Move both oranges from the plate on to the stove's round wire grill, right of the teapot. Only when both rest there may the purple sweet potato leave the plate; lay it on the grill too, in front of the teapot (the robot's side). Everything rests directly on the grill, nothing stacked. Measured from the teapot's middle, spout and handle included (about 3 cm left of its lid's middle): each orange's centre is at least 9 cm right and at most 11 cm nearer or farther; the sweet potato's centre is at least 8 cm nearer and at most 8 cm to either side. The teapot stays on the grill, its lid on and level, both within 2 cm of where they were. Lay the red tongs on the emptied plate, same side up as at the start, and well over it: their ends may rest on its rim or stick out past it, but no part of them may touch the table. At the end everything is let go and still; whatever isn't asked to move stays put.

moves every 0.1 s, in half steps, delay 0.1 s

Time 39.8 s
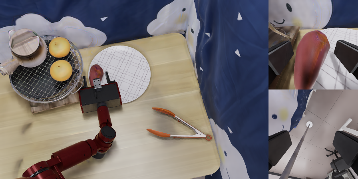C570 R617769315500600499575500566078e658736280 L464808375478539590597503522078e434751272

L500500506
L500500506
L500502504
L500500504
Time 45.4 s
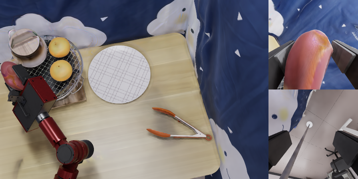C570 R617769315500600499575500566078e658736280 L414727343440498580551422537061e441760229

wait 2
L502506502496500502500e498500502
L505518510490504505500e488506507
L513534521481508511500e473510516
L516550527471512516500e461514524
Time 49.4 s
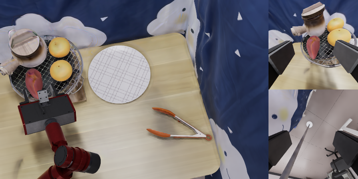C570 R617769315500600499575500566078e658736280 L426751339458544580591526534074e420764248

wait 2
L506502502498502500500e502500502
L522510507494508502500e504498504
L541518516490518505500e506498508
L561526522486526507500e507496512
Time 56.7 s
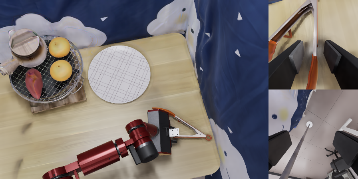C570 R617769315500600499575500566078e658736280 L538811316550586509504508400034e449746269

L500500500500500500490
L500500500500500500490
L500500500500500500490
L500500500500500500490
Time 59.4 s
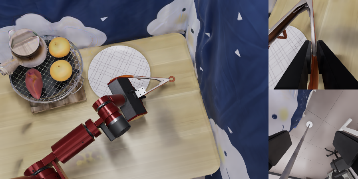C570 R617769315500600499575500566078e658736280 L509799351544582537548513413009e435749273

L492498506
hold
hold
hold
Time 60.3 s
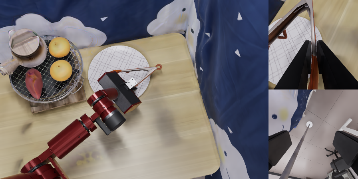C570 R617769315500600499575500566078e658736280 L500801360537583542566508426009e433748276

L462530534484456495500e511480521
L464528528484456493500e509480519
L469524522486462493500e509482515
L477518517490472495500e507486512
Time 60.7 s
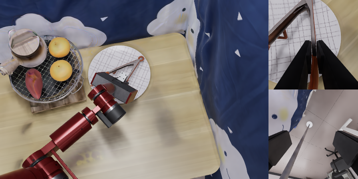C570 R617769315500600499575500566078e658736280 L492808366527586542587497451009e435744280

L487508509496482498500e504492508
L496502504500494500500e502498502
hold
hold
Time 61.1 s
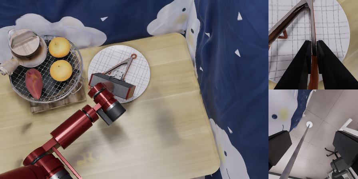C570 R617769315500600499575500566078e658736280 L489809368523587543592494461009e436743281

hold
hold
L500500500500500500531
L500500500500500500531
L500500500500500500516
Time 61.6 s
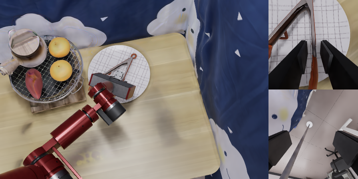C570 R617769315500600499575500566078e658736280 L489809368523587543592494461032e436743281

hold
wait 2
L498488496
L494478492
L495476490
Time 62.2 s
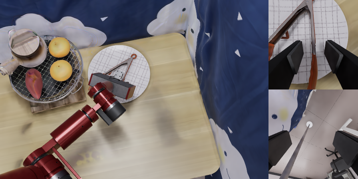C570 R617769315500600499575500566078e658736280 L489808367523587543592494461040e435743281

L495476490
L495478490
L495478490e484508501
L494476492e482506503
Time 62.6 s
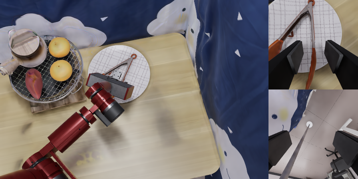C570 R617769315500600499575500566078e658736280 L488802365524587543592494461040e434745279

L492476496
L496474496
L498474494
L498472494
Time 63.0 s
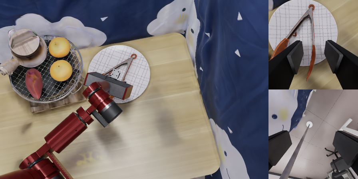C570 R617769315500600499575500566078e658736280 L487797364523587543592494461040e432746279

L496474496
L496474496
L498474496
L500484498
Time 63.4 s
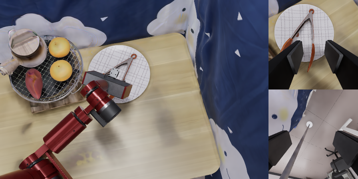C570 R617769315500600499575500566078e658736280 L486791362523587543592494461040e432746279

L500496500
hold
hold
hold
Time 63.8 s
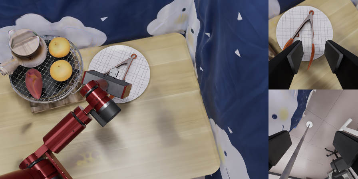C570 R617769315500600499575500566078e658736280 L486790362523587543592494461040e432746279

hold
hold
hold
hold
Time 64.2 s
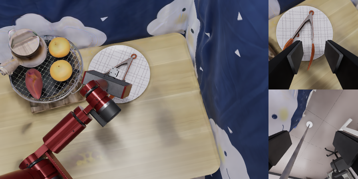C570 R617769315500600499575500566078e658736280 L486790362523587543592494461040e432746279

hold
hold
hold
hold
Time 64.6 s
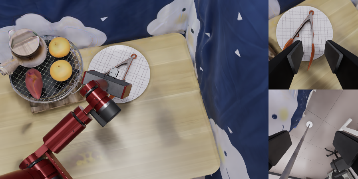C570 R617769315500600499575500566078e658736280 L486790362523587543592494461040e432746279

hold
hold
hold
hold
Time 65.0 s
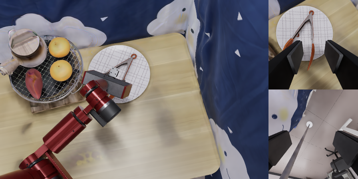C570 R617769315500600499575500566078e658736280 L486790362523587543592494461040e432746279

done
